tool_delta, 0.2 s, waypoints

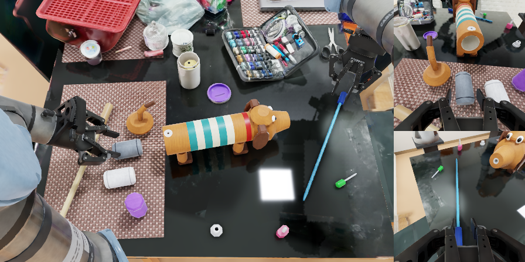R 368 813 550, -32 75 -58, -88 0 48, 35. L -223 804 399, 69 72 9, 13 0 -99, 55. Camera 854, -2 88 48, 100 2 0

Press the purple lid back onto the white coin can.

R549577500481488524537 L505480482475488530494
